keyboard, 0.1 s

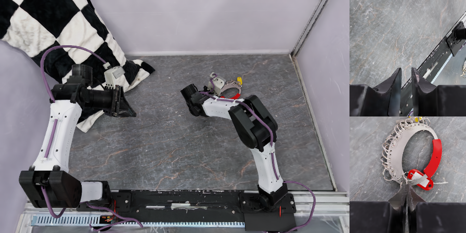R 166 918 613, 62 36 70, 75 -2 -66, 1. L -168 707 417, 77 58 28, 63 -58 -52, 13. Camera 963, -3 87 49, 100 3 0

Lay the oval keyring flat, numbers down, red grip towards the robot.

R> x1 L> x1
